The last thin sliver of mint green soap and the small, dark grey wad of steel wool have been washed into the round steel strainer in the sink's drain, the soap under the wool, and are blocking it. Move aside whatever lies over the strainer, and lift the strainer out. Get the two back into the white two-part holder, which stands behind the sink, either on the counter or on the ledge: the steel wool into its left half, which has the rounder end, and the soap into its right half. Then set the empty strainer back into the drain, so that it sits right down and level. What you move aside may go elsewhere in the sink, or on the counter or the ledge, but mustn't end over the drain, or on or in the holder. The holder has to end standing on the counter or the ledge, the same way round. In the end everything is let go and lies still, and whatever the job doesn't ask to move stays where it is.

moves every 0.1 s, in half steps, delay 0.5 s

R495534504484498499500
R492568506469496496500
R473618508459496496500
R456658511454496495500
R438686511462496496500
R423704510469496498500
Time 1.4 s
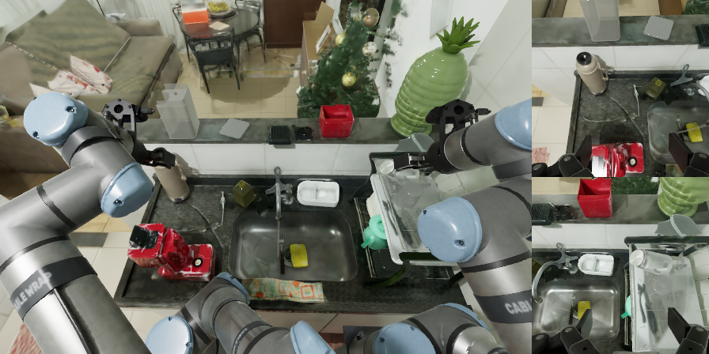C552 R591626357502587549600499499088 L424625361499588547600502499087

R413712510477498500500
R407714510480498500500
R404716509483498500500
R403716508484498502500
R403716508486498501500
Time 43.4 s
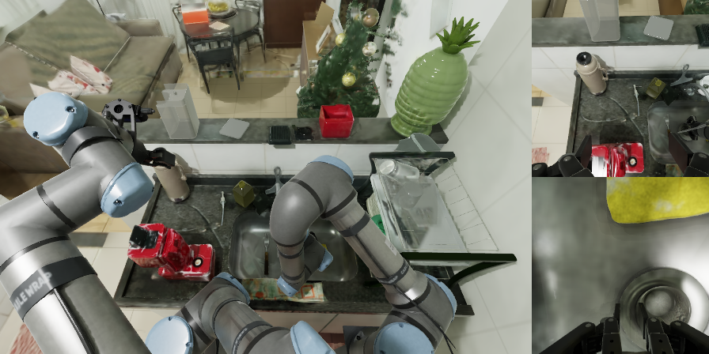C552 R521796374495598520496520402024 L424625361499588547600502499087

R500498500500500500514
R500498500500500500510
R500498500500500500510
R500498500500500500510
R503470498
R504442495
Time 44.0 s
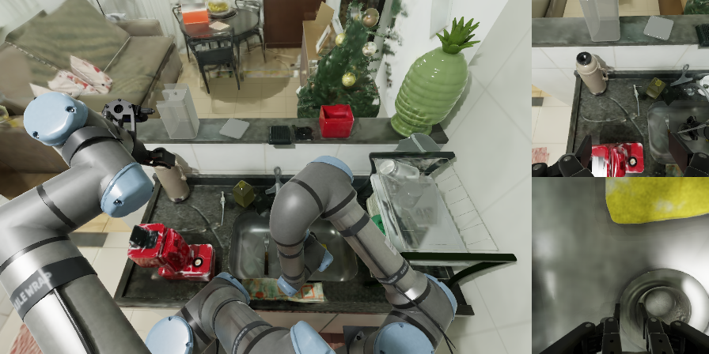C552 R521797374495598520496520402024 L424625361499588547600502499087

R521400484500500500540
R538368477500500500540
R556340465500500500540
R570320457500500500540
R570330457500500500540
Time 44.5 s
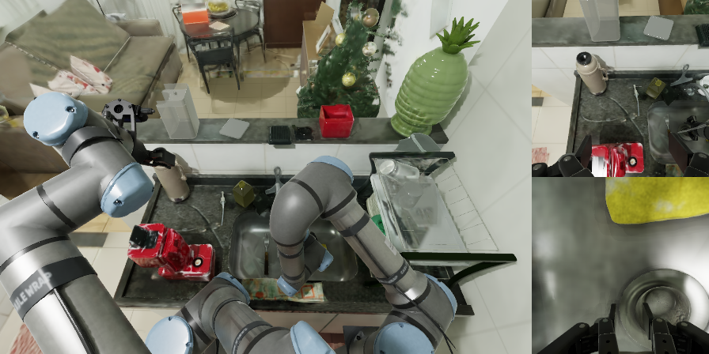C552 R521796374495598520496520402034 L424625361499588547600502499087

R567346460500500500525
R550390470500500500513
R534430479500500500514
R520460487
R510480493
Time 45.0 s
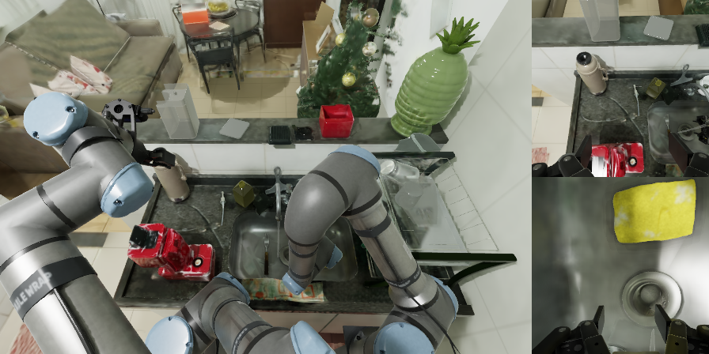C552 R527776370495598520496520402069 L424625361499588547600502499087

R505490496
R502494499
hold
hold
hold
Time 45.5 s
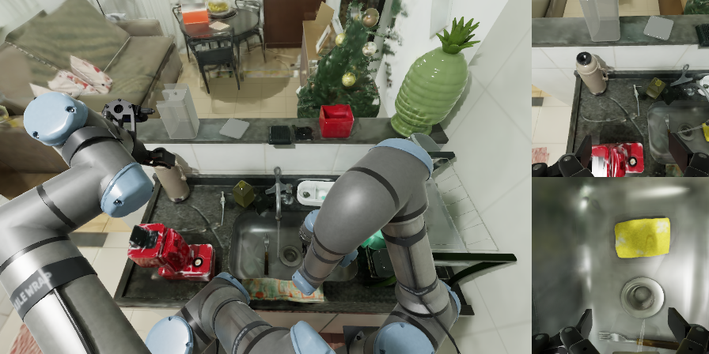C552 R534761366495598520496520402088 L424625361499588547600502499087

hold
hold
hold
hold
hold
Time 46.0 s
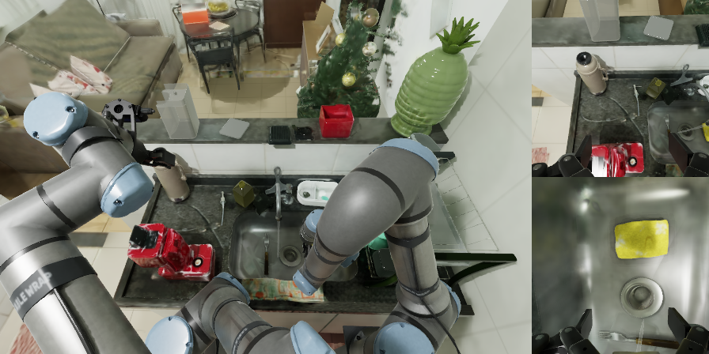C552 R534760366495598520496520402088 L424625361499588547600502499087

hold
hold
hold
hold
hold
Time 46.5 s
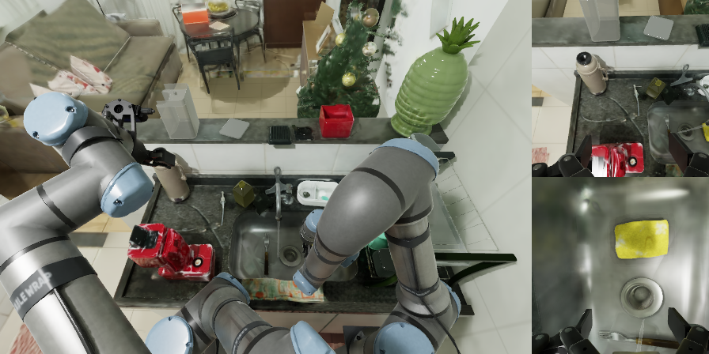C552 R534760366495598520496520402088 L424625361499588547600502499087

hold
hold
hold
hold
hold
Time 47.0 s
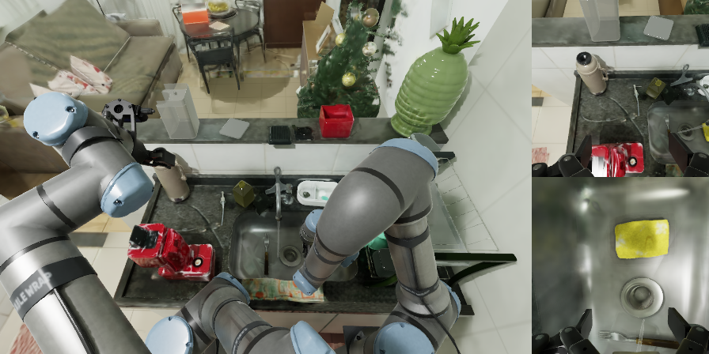C552 R534760366495598520496520402088 L424625361499588547600502499087

done
